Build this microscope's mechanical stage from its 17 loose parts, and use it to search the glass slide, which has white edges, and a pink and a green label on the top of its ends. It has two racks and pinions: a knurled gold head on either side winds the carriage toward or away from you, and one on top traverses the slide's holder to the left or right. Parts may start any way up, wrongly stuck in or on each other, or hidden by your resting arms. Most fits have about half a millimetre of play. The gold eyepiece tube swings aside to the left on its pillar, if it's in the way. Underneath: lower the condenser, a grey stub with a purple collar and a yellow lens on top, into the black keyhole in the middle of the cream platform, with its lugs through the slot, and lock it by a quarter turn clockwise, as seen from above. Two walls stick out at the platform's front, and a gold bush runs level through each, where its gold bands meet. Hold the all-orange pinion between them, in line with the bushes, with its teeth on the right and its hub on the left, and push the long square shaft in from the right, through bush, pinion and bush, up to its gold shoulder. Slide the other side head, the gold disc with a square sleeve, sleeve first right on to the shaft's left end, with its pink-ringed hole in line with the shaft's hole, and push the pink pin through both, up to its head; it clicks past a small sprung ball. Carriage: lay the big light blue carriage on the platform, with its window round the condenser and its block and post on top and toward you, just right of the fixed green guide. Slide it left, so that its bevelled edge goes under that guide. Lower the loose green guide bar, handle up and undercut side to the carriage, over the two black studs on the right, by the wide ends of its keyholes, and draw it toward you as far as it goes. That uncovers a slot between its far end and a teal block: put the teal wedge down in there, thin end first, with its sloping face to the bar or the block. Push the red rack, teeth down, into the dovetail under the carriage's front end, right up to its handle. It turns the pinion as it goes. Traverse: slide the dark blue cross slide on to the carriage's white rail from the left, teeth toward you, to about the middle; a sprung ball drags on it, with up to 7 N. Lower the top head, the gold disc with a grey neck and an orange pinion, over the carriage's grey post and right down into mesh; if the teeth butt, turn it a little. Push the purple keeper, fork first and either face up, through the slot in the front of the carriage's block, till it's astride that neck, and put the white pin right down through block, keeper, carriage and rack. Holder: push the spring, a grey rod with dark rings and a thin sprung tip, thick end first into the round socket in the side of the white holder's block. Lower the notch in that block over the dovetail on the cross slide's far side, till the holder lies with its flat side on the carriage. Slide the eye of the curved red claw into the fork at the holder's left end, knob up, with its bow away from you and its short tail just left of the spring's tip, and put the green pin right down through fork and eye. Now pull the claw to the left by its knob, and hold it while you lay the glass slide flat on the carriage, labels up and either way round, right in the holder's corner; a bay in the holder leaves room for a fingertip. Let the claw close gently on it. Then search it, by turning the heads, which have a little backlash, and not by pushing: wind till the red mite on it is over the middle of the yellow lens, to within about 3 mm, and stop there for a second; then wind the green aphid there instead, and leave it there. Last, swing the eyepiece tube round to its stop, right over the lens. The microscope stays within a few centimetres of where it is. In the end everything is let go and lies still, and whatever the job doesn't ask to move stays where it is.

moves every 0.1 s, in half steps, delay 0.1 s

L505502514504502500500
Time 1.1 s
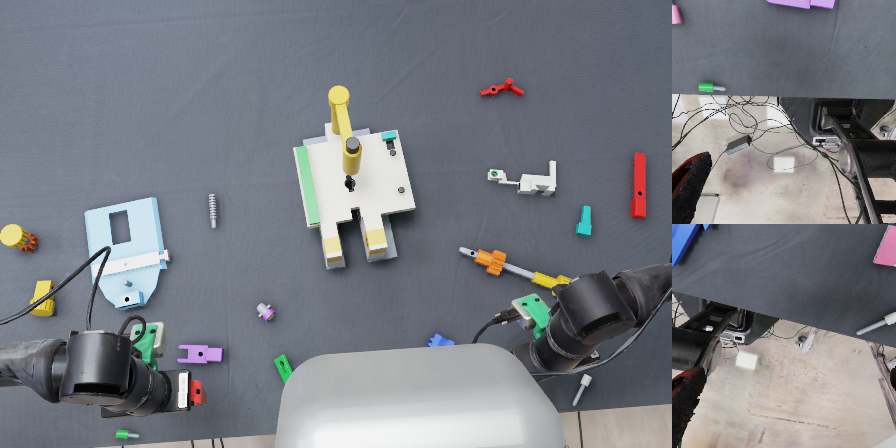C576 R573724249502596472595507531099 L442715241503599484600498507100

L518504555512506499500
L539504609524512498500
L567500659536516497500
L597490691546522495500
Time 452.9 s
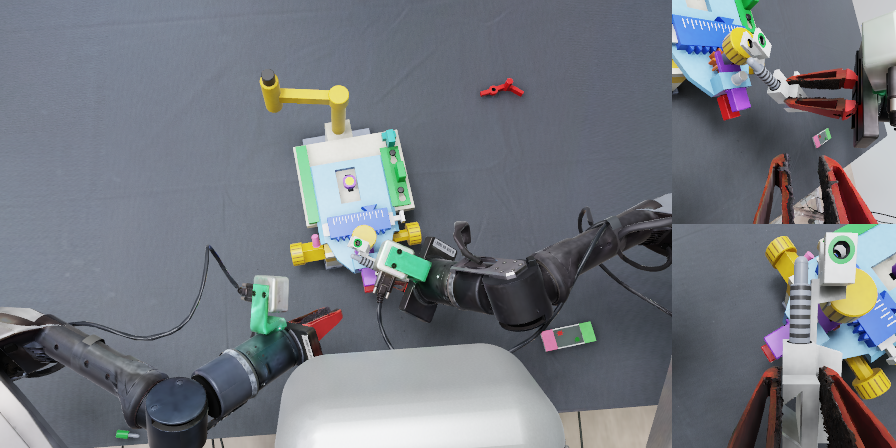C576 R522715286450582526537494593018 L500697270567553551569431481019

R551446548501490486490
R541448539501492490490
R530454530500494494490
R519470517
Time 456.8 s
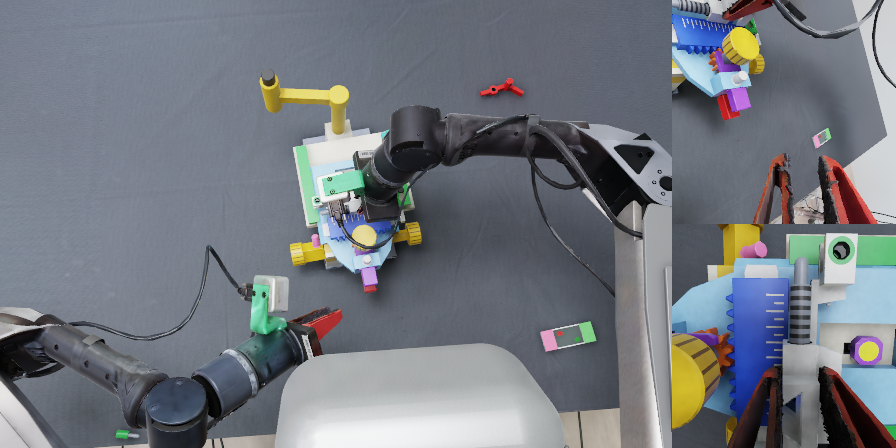C576 R510726315474596496482500598018 L500697270567553551569431481019

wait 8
R498500502
R496500504
R498500504
hold
hold
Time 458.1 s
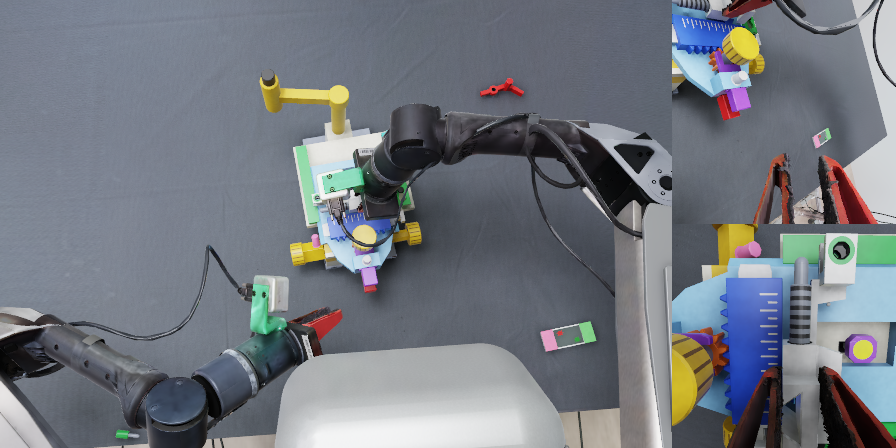C576 R510726315474596496483499599018 L500697270567553551569431481019

hold
hold
R498502498
R498504498
R498504498
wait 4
R500504498
R500506498
R500506498
R500506500
R502506500
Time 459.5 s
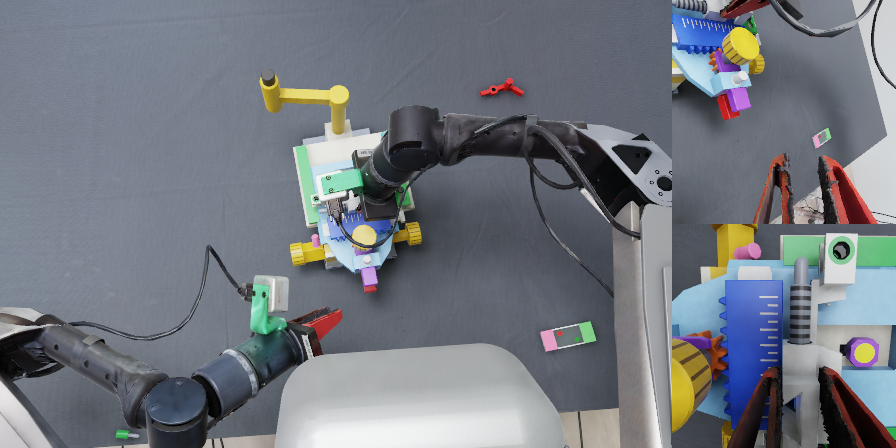C576 R509727315474596496483499599018 L500697270567553551569431481019

R502506500
R502506500
R502506500
R502506500
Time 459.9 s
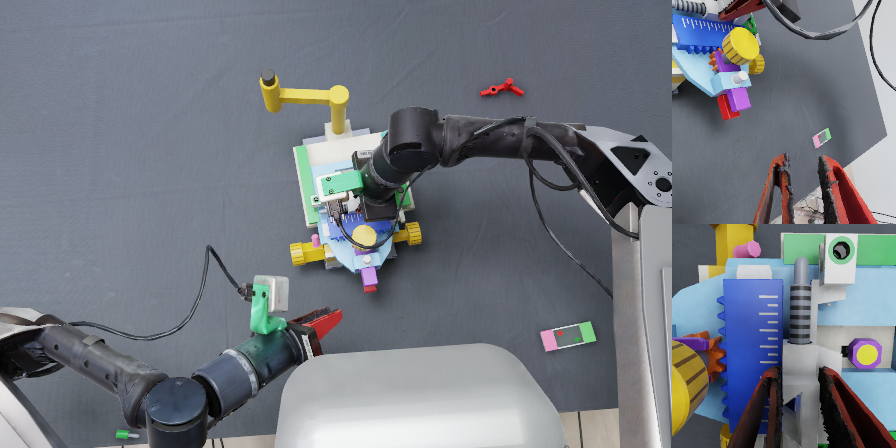C576 R509728315474596496483499598018 L500697270567553551569431481019

hold
hold
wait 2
R502502500500500502508
R502504500
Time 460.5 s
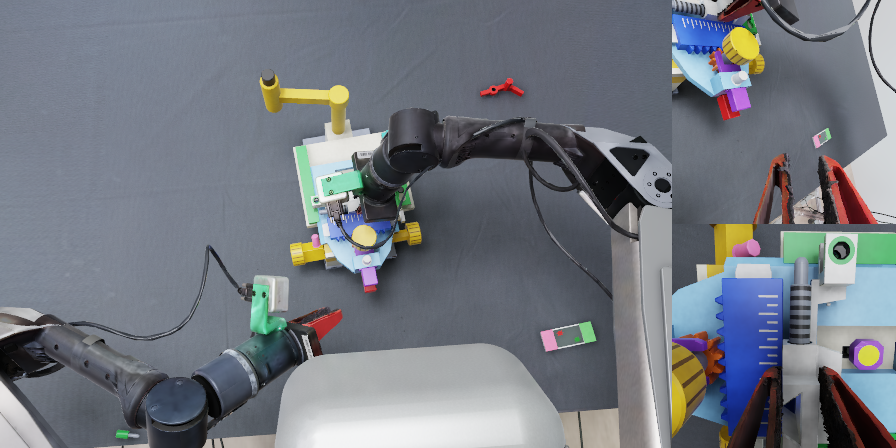C576 R509728315473596496483499598018 L500697270567553551569431481019

R500506498
R500506500
R500506500
R500506498
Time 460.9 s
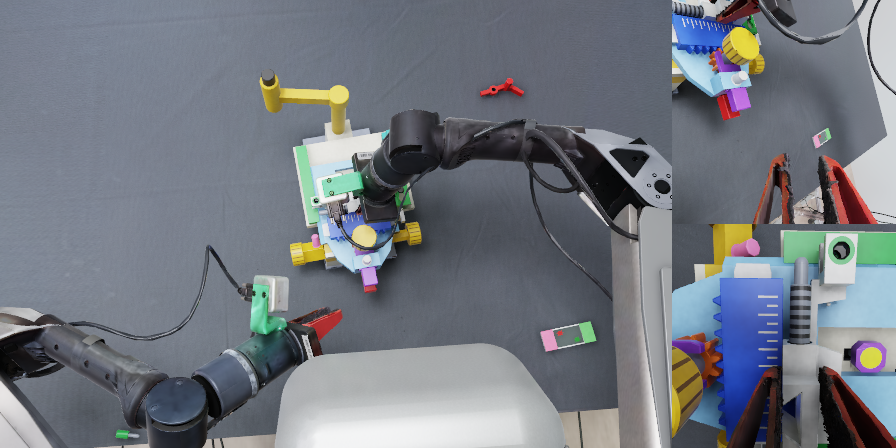C576 R509729315473596496483499598018 L500697270567553551569431481019

R500506500
R500506500
R502506500
R500504500
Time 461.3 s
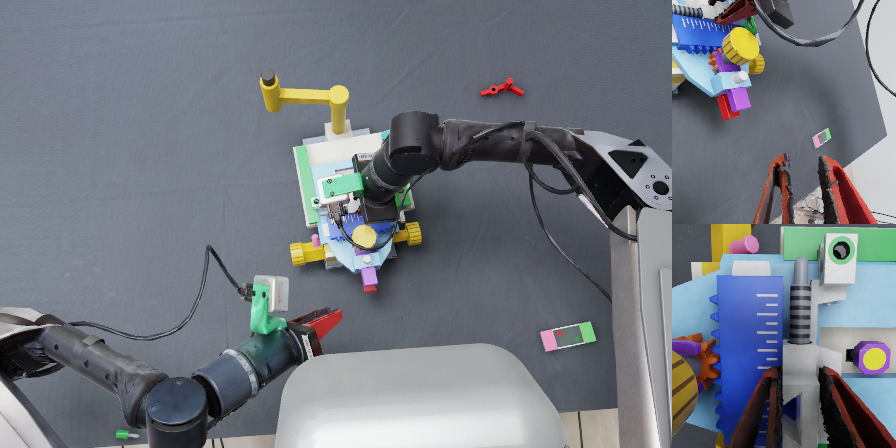C576 R509730315473596496483499598018 L500697270567553551569431481019

hold
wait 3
R502502500500500498514
R502502500500500498508
hold
